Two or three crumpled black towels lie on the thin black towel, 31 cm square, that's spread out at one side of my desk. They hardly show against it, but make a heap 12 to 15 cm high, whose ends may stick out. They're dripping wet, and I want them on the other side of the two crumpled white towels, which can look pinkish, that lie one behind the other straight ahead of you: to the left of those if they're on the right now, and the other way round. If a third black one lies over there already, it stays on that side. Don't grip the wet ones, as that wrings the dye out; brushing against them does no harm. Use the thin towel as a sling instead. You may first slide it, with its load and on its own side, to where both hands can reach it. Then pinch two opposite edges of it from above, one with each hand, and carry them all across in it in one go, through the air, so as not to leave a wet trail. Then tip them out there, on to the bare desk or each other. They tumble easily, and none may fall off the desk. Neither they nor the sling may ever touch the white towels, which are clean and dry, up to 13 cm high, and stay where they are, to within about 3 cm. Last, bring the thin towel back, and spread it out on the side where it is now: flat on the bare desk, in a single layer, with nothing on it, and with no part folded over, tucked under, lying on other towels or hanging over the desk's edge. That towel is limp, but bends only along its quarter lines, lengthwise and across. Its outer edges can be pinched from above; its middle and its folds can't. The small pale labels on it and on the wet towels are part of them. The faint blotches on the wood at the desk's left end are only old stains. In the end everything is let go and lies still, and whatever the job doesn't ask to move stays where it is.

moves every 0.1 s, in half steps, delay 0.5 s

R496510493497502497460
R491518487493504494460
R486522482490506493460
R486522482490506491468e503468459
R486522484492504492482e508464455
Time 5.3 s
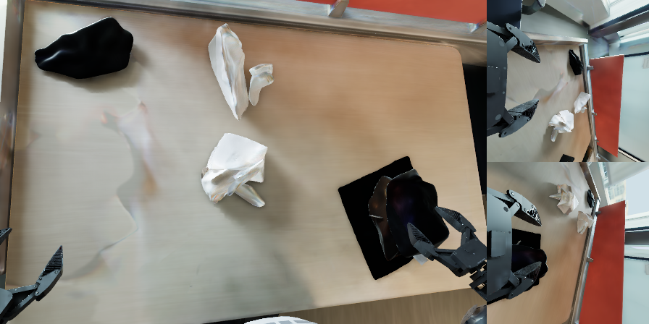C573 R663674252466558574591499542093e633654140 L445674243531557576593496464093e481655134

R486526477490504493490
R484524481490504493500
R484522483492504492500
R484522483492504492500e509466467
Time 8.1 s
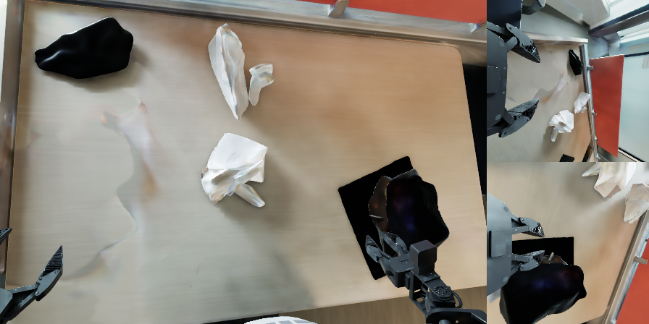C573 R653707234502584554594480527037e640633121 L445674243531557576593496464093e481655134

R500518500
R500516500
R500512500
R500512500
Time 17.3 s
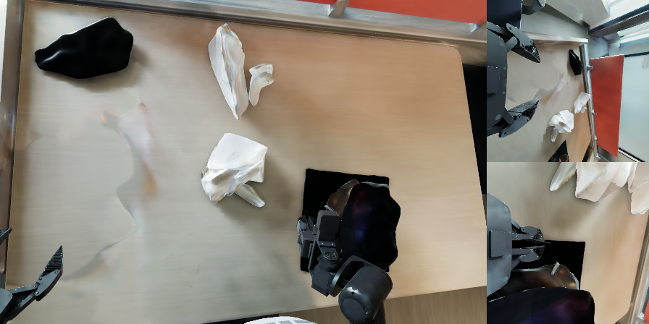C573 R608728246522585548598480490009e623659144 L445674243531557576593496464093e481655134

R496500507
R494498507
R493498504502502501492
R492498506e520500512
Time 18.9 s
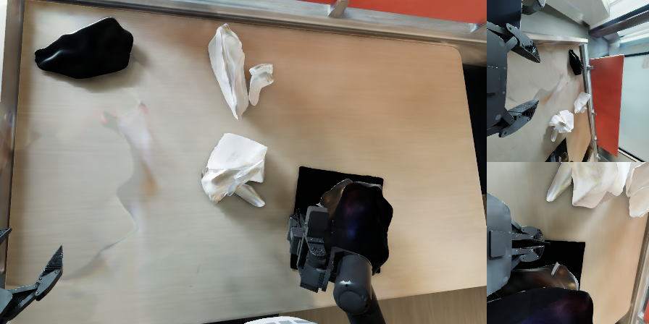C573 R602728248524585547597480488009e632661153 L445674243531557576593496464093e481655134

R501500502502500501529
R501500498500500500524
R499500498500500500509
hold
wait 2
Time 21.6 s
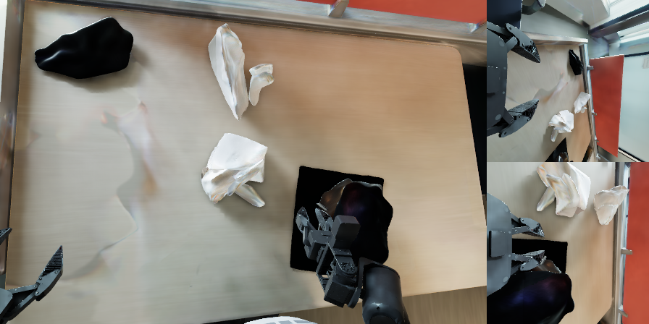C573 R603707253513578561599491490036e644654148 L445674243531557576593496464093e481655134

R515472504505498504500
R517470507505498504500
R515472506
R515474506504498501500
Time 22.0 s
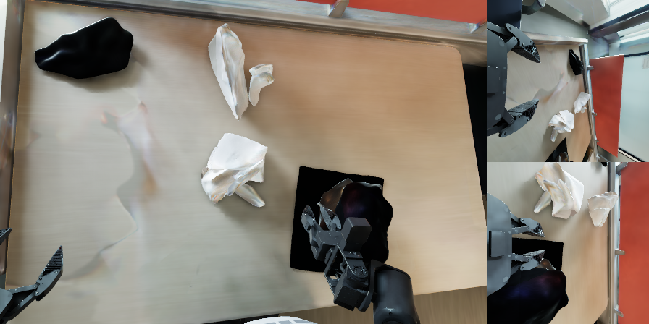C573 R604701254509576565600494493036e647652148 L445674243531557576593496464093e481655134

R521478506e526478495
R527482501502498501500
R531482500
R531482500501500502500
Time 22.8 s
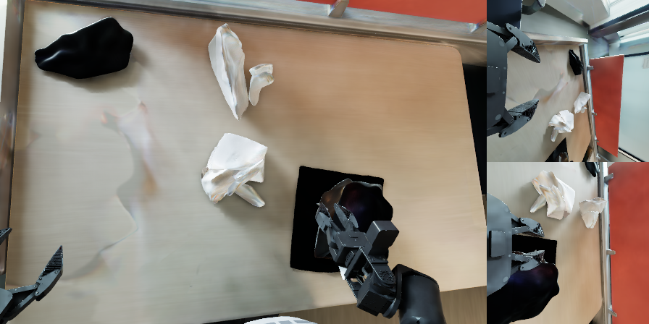C573 R609692256503573568600499496036e655645145 L445674243531557576593496464093e481655134

R531488500e524468494
R534492499498500499500
R535494495
R536494498
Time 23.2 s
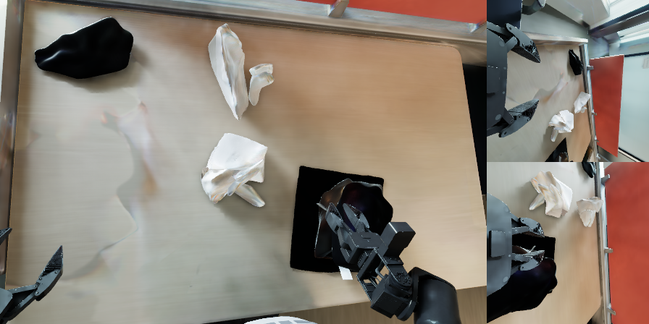C573 R614688256502572569600501497036e658641143 L445674243531557576593496464093e481655134

R535496495498500499500
R535496495
R537496496498502499500
R537498496
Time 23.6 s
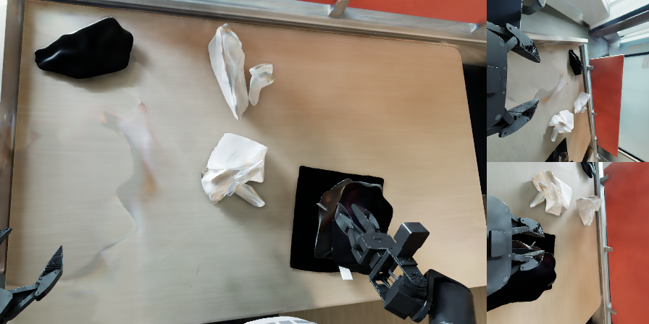C573 R620686255500573568600502498036e662635141 L445674243531557576593496464093e481655134

R537498496498502501500
R537500496496502501500e510476493
R538500496e512476495
R537498496496500499500
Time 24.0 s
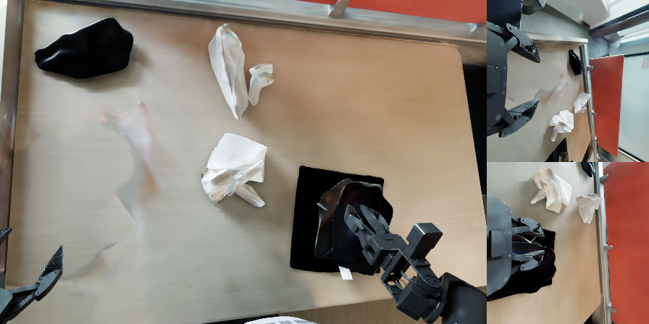C573 R625685254499573568600503498036e663631138 L445674243531557576593496464093e481655134

R537498494
R537498496498502499500
R537500494496502501500
R535500493
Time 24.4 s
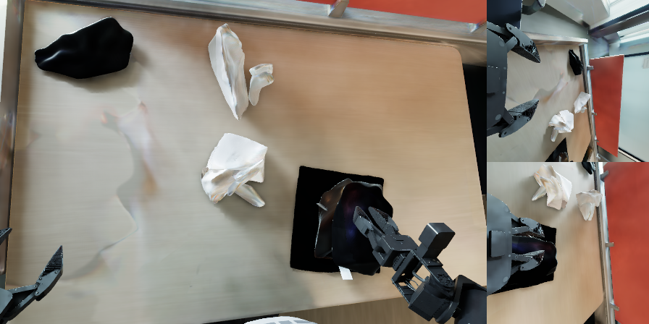C573 R631685253499575566600504497036e664627136 L445674243531557576593496464093e481655134

R538498496496502499500
R535500493
R537500496496502501500
R535502493
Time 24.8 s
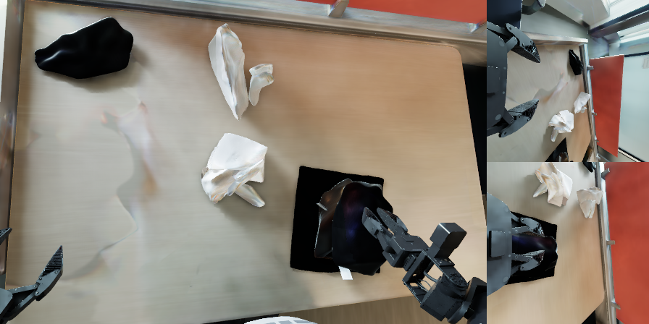C573 R636684253498576565600504498036e665624135 L445674243531557576593496464093e481655134

R537500494496500501500
R536500491
R539500494496502501500
R535500493494502500500
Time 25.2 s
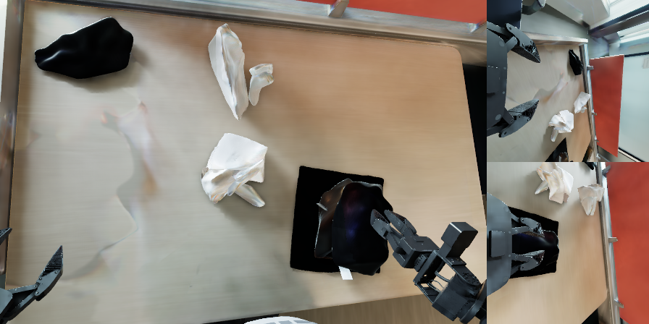C573 R642684251498577563600505497036e666621134 L445674243531557576593496464093e481655134

R535502493494502500500
R533502495496502501500
R533504493494502500500
R533504493493500502500
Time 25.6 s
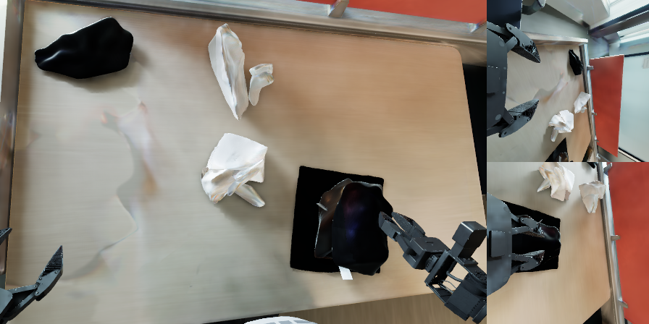C573 R648684250496579561600507497036e667619133 L445674243531557576593496464093e481655134

R535502493495500503500
R538502492496502501500
R536504491494502500500
R533504493493502502500
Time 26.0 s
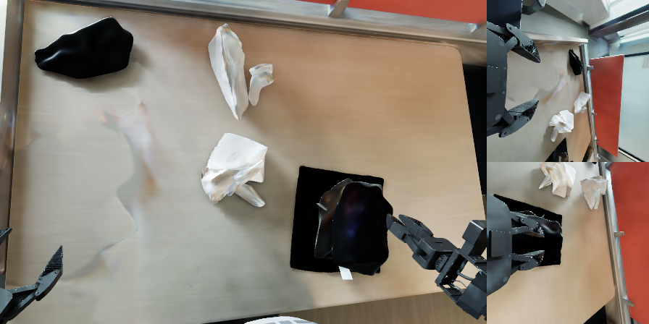C573 R654685248496582557600508496036e668617134 L445674243531557576593496464093e481655134

R531506492493500502500
R531510492493500502500
R532512490493502502500
R530512490493502502500
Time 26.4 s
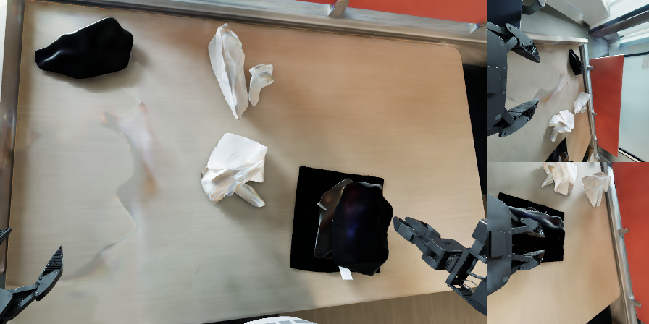C573 R660686246494584554599509496036e670615135 L445674243531557576593496464093e481655134

R529512492491500502500
R531512492491500504500
R531512492493500504500
R529512492493502502500
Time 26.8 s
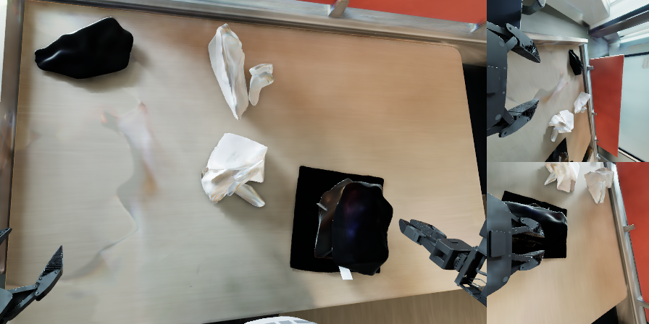C573 R665687245492586550599511496036e671613136 L445674243531557576593496464093e481655134

R518506495
R513508497496500501500
R514514496495498503500
R516518494495500503500
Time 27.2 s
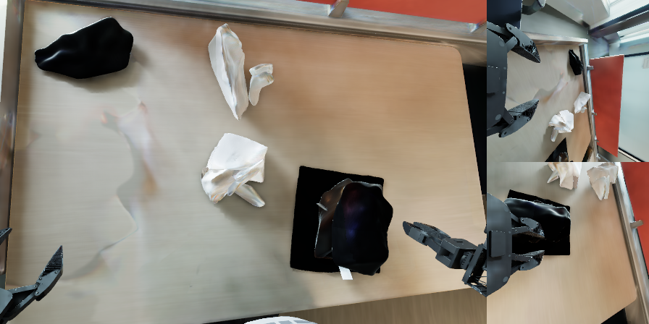C573 R670690243490589545599514495036e674611139 L445674243531557576593496464093e481655134

R512516493495500503500
R510514494495500503500
R510512494495500503500
R510512494
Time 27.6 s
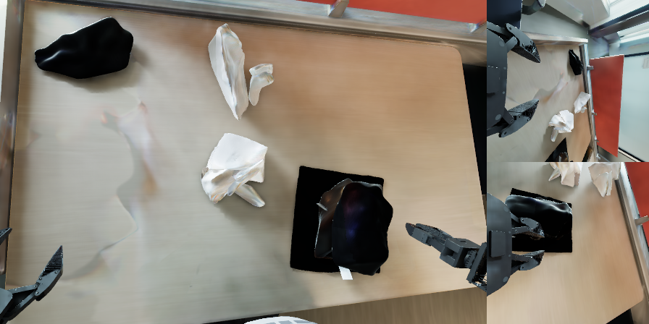C573 R674692241489590542599515494036e676610141 L445674243531557576593496464093e481655134

R509512496496500501500
R507510496
R507508498498500501500
R507508496497500503500
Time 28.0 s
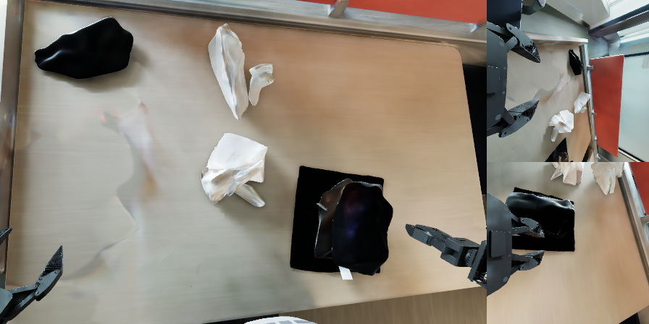C573 R676694241487591539598517494036e677609143 L445674243531557576593496464093e481655134

R507508498
R507508498496500501500
R507508498
R507506498
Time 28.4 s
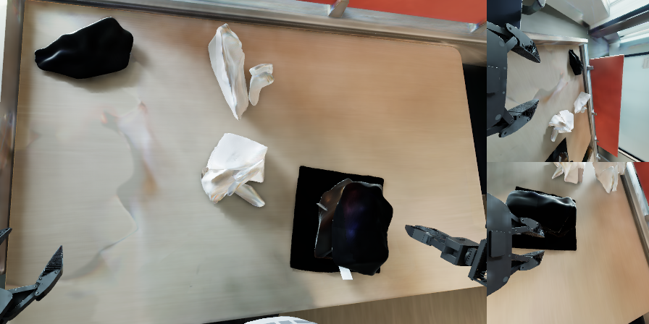C573 R677696240486592537598518494036e678609145 L445674243531557576593496464093e481655134

R507508496498500501500
R507508498
R507508498
R505508497498500501500
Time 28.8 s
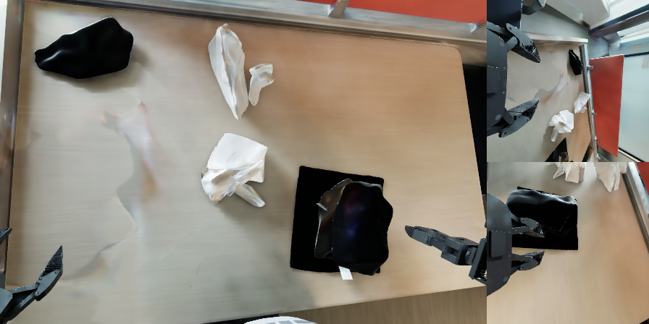C573 R678698239484592535598519494036e679608146 L445674243531557576593496464093e481655134

R505506497
R506504500
R504502499
hold
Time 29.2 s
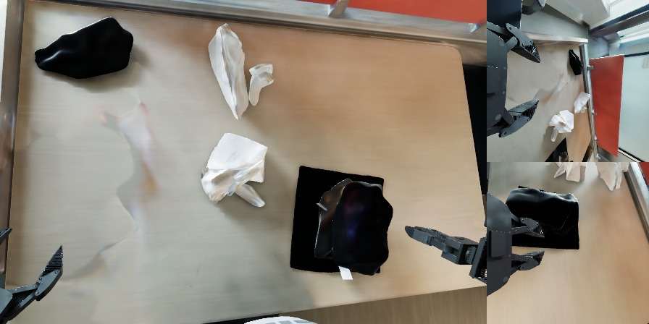C573 R679699239483593533598520494036e679608147 L445674243531557576593496464093e481655134

hold
hold
hold
hold
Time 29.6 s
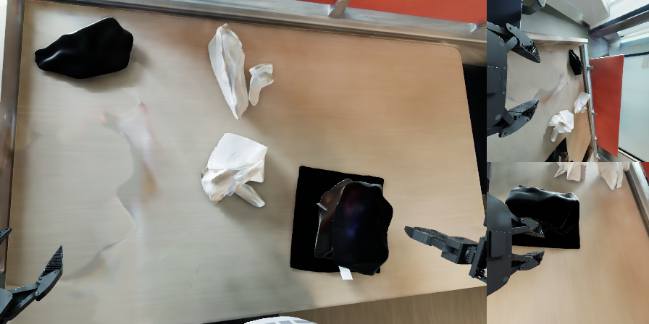C573 R679700238483593532598520494036e680608148 L445674243531557576593496464093e481655134

hold
L499498502e498498499
L495496505501502502500e490496497
L490490507502504507500e477490494
L484486512502504509500e465482490
L481480517501506513500e453476491
L479474523502508515500e443468490
L481468530504510516500e434460490
L484464537506512516500e427452494
L488458544506514516500e421446499
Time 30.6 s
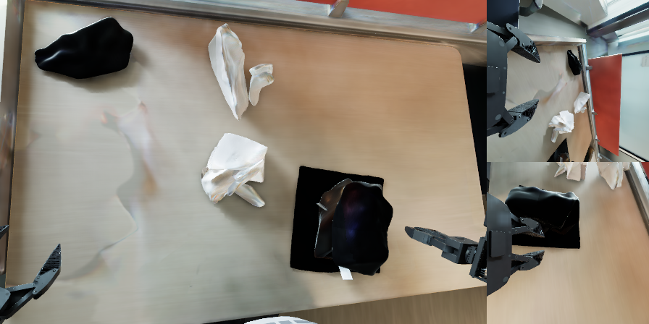C573 R680700238483593532598520494036e680608148 L444673244531556576593498463093e479654134

L496456551506516516500e415438506
L508452560506516514500e413430513
L521452566507518512500e413422523
L536450572507518510500e414416534
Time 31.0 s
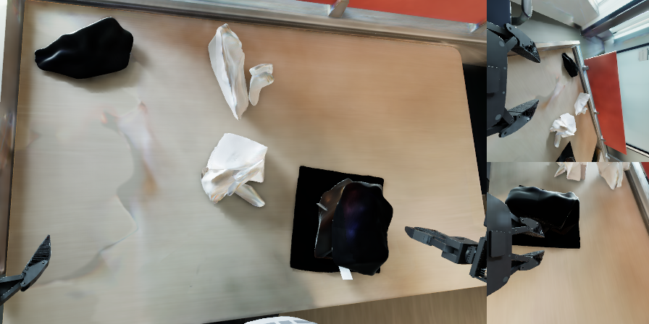C573 R680700238483593532598520494036e680608148 L441667250530557576590509458093e466647132

L549454578507518506500e416412547
L567456581506520502500e420412563
L582462585504518499500e429412576
L599470586504516495500e437414591
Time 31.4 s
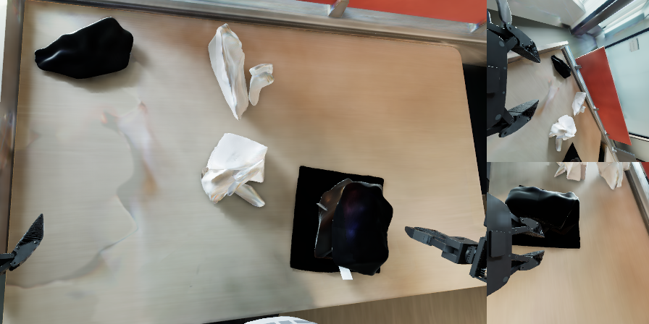C573 R680700238483593532598520494036e680608148 L441657261533555577584520449093e450634134

L616480582500516492500e449418602
L626492577497514487500e460426615
L639500574494512484500e473434625
L647516568490508483500e488446634
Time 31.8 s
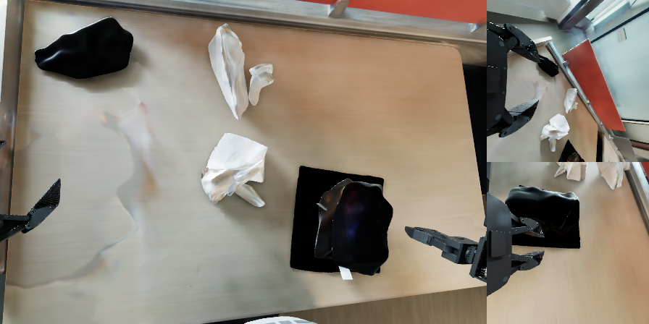C573 R680700238483593532598520494036e680608148 L453646278541551576577525441093e434618145

L656526558486506482500e503458640
L662542545481502480500e517472642
L665552535477500479500e531486642
L667566519474498480500e544498639
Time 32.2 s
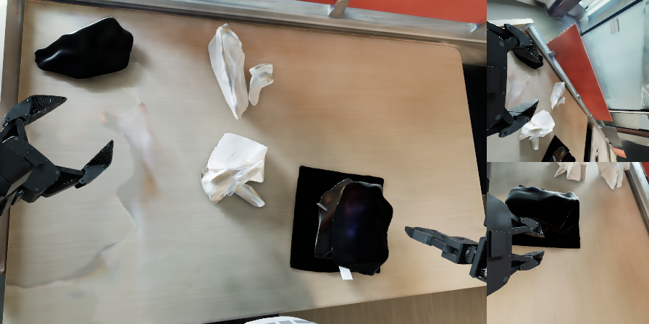C573 R680700238483593532598520494036e680608148 L476641295552546572573519435093e424602165

L663580504469494483500e557510632
L663590487466494487500e568522623
L660596470463492490500e579532613
L655598452460492493500e586540603
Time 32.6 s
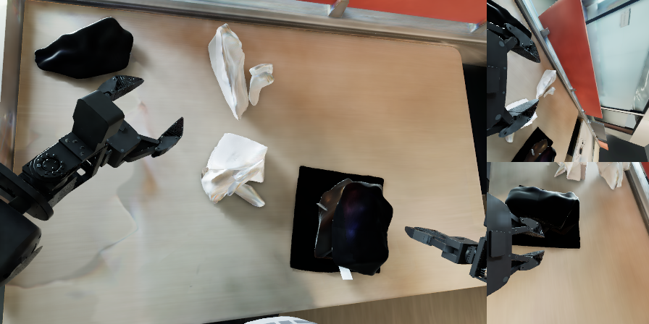C573 R680700238483593532598520494036e680608148 L507646307559545567575502433093e425595192

L649598435460492495500e589546589
L640596423461492499500e593550576
L630594405460494503500e594550564
L621586394460494503500e594550551
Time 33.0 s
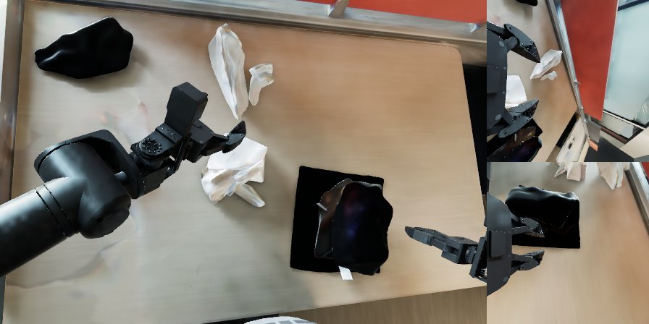C573 R680700238483593532598520494036e680608148 L538661308561551561578479441093e437597217

L607576391463494506500e591550538
L594566385464498509500e586546528
L583554386467500507500e580542520
L571544393471500508500e573538514
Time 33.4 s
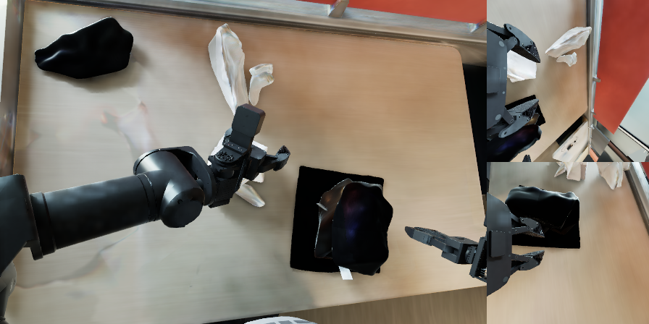C573 R680700238483593532598520494036e680608148 L563678297558564550581464454093e452604233

L558536402475500510500e566532508
L547526413479500509500e555528505
L536518431484502506500e543522502
L527512447488502505500e531516500
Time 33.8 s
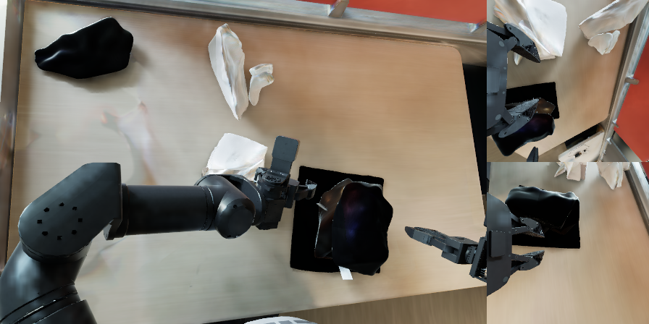C573 R680700238483593532598520494036e680608148 L586696273552580531585457470093e472614242

L514506471493500504500e521508500
L508502488e508504500
hold
hold
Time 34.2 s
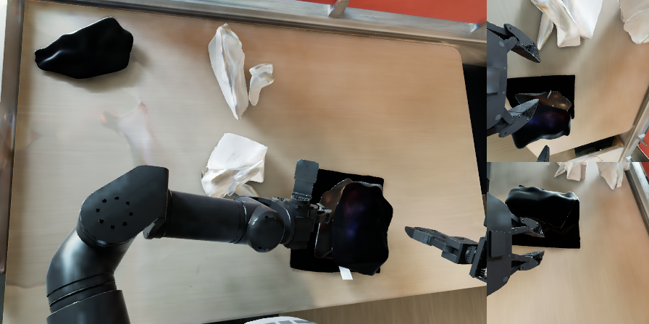C573 R680700238483593532598520494036e680608148 L595702256546587518588458477093e483620244

hold
hold
R498512499498502501500 L502510499500500500460
R497524497496502501500 L504520499500500500460
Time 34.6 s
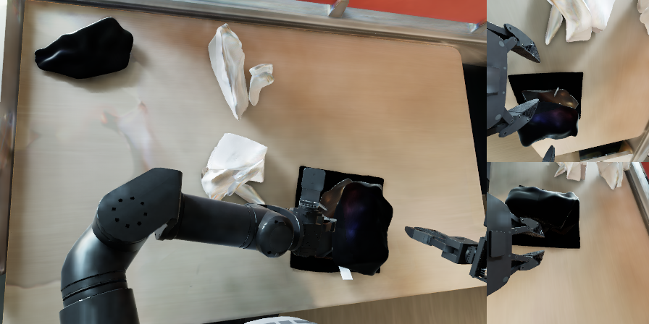C573 R680700238483593532598520494036e680608148 L599704249544589513589459479093e487622244

R495530496494500500500 L505526497500500500460
R492530498 L505526497500500500466
R494530500496500501500 L505526497500500500481
R495532496494502500500 L505526497500502500490e503526488
R496520499 L501516496e499524489
R494520498 L503516497
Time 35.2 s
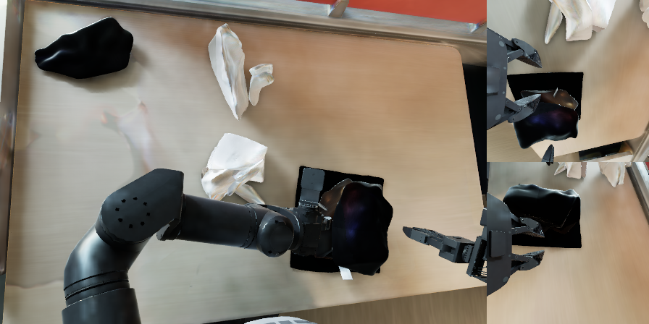C573 R680703238483594530598520493036e680608149 L599706249544589513589459479063e488623243

R496524501498500501500 L503520503
R495530496 L504526499
R494528498496500499500 L504528495
R495528496496502501500 L503526497
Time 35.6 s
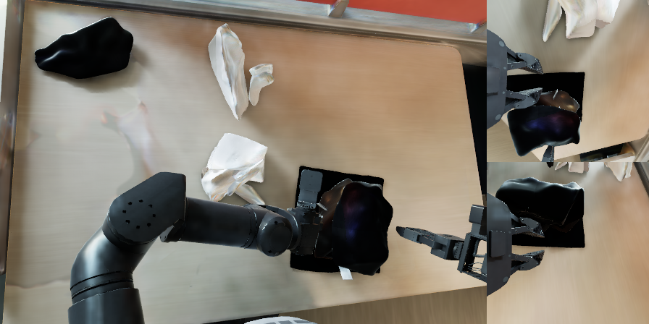C573 R679709238483595527598520492036e681609153 L600710248544589513588459478038e490626242

R494524500 L503522497e504524487
R496522499496500501500 L503518497e502524486
R494520498 L503518497
R497516503 L504516501
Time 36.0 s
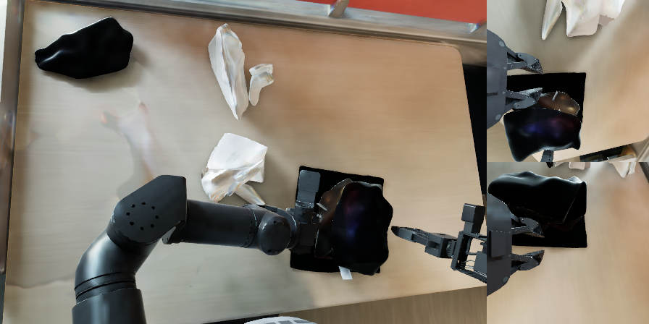C573 R678713238482595527598521492036e682609154 L601714249545589513589459479038e490629241

R496516499 L504516499
R496514499 L503516497
R498514499 L501514496
R498512501 L503512497e499520487
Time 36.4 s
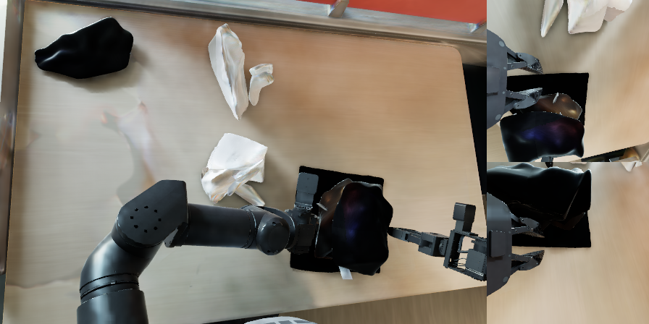C573 R677718237482595524597521490036e683610157 L602718248544589512588459478038e492632239

R498510501 L503512497e498520485
R498510499 L502510499
R498510499 L499508502
R498510499 L502508501
